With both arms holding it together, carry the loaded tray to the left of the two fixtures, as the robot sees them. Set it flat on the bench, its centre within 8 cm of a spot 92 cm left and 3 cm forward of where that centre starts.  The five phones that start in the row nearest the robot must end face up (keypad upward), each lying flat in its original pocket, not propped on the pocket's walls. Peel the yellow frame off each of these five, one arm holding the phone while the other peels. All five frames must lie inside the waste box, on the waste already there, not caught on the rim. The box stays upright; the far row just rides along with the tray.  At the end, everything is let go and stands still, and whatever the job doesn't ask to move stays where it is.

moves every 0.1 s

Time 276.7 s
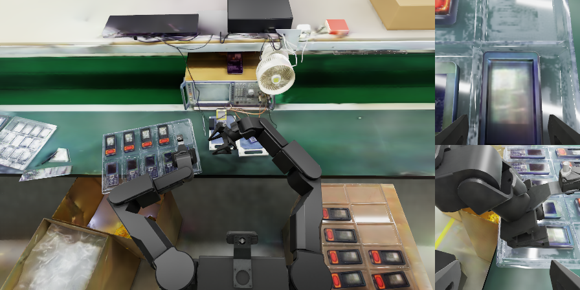C556 R486733406414547478475500597070e580720368 L453769418486577562597500522063e403731349

L500498501
hold
hold
hold
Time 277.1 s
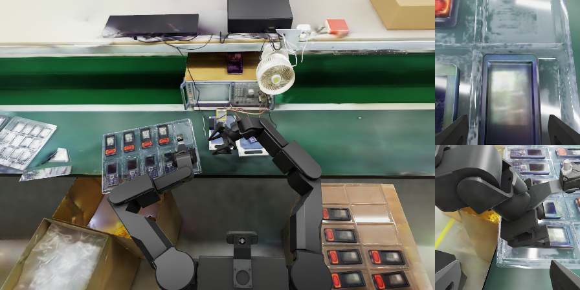C556 R486733406414547478475500597070e580720368 L453768418486577563597500522063e403732349

hold
L501503501
L503505501
L503507501
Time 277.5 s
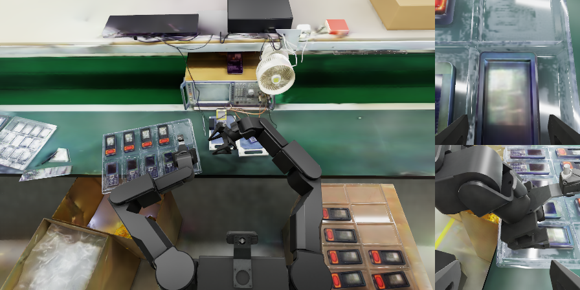C556 R486733406414547478475500597070e580720368 L454770418486577562598500522063e403732350

L502508501
L502505501
L505506501
L508506501
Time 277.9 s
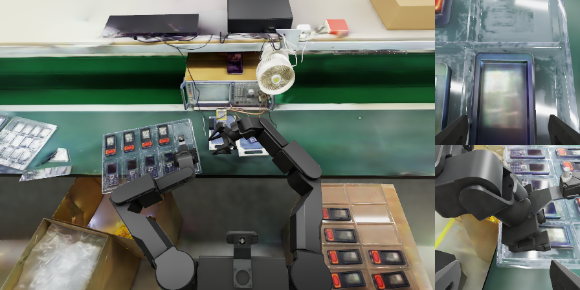C556 R486733406414547478475500597070e580720368 L455770419486576563597499523063e404733351

L509505501
L508504500
L507504500e505505503
L506499500e503501503
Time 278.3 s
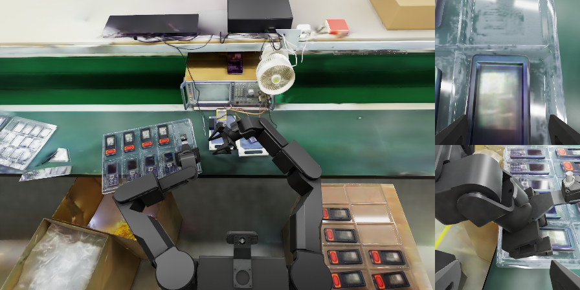C556 R486733406414547478475500597070e580720368 L457770420485576564597500523064e406734352

L503496498
L496494498
L494495497
L491495497
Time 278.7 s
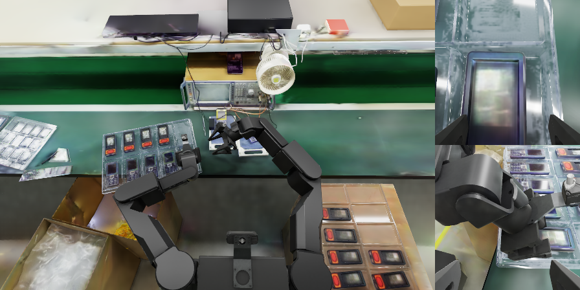C556 R486733406414547478475500597070e580720368 L457770419486577562598500522064e406734352

L489495497
L490496497
L495496497
L498496497
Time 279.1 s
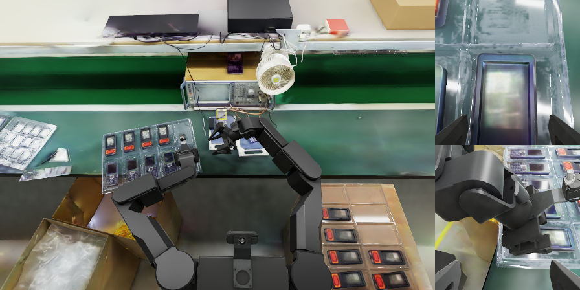C556 R486733406414547478475500597070e580720368 L455770419485577562597501523064e405734351

L498496497
L498496497
L498496497
L498496499
L499496500
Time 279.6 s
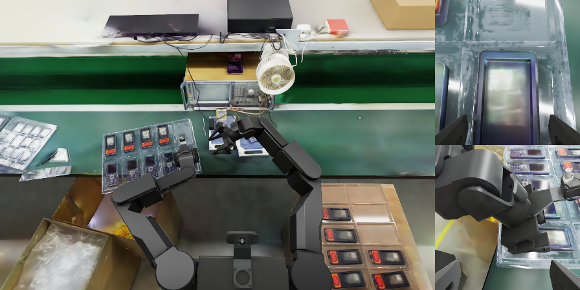C556 R486733406414547478475500597070e580720368 L455770419485577562597500522064e404734351

L500497500
L499497500
hold
hold
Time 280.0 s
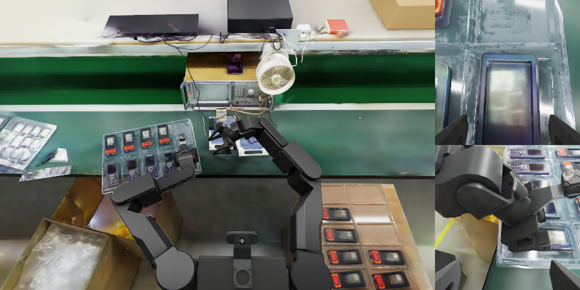C556 R486733406414547478475500597070e580720368 L454769419485577562597500522064e404733351

hold
hold
L502502501500502500500
L503504501
L501508500
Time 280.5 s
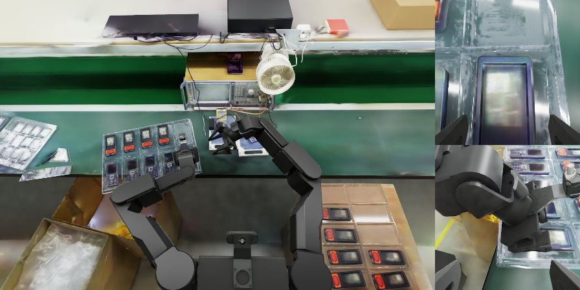C556 R486733406414547478475500597070e580720368 L455768419487576563598500520064e404733351

L501511500
L501512499
L501514498
L501514499
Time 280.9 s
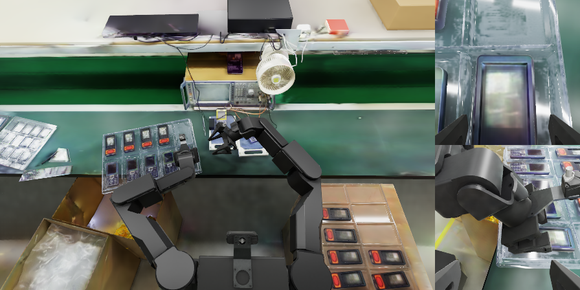C556 R486733406414547478475500597070e580720368 L455769419487576564598500521064e404734350

L502514499
L503513499
L502509500
L501508500
L501508499
L501508499
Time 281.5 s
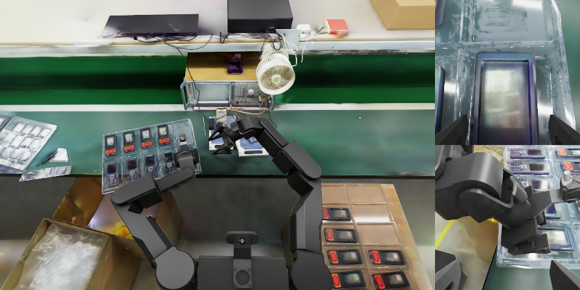C556 R486733406414547478475500597070e580720368 L455771419487576563598500520064e404735350

L501508500
L501507500
L501504501
L501502501
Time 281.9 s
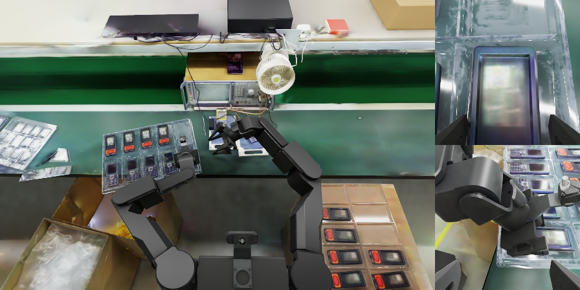C556 R486733406414547478475500597070e580720368 L455773419487577562598500520064e404736350

hold
hold
hold
hold
L500501500500500500479
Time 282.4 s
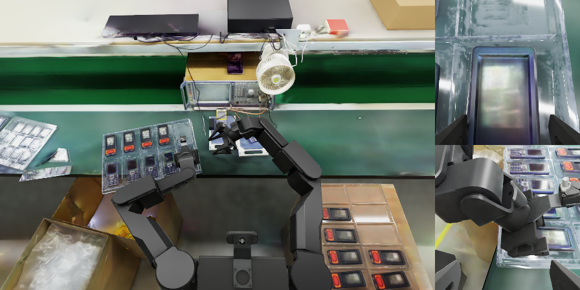C556 R486733406414547478475500597070e580720368 L455773419487577562598500521059e404736351

L500501500500500500479
L500501499500500500489
L500501499500500500490
L501501499500501500490
L501486499500502500490
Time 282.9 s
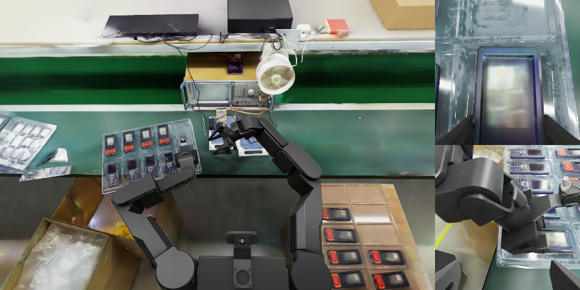C556 R486733406414547478475500597070e580720368 L456773419487577562598500521053e404736350

L500471498500504500490
L499459499502505500490
L497462497504510500490
L496476491503516500490
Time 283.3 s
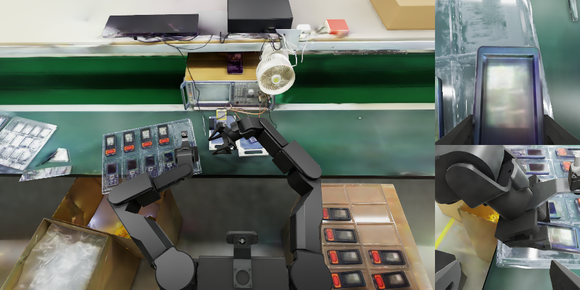C556 R486733406414547478475500597070e580720368 L458763418496577563600501506053e401731348

L493482489503517498490
L495487488502517498490
L496489488502517499490
L496486489503517499490
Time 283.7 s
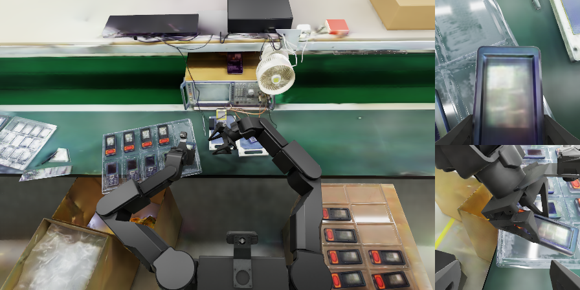C556 R486733406414547478475500597070e580720368 L458759415515576563598499478053e392732339

L494486489503516499490
L494487489503516499490
L494487490502516499490
L492488492502516499490
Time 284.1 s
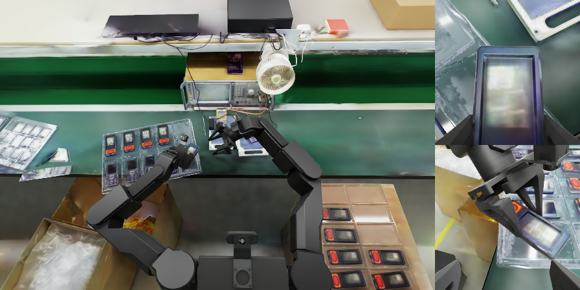C556 R486733406414547478475500597070e580720368 L460755409534574557587498450053e386732331

L489487495502515498490
L487488496501513498490
L488488496502513499490
L489488496502514499490
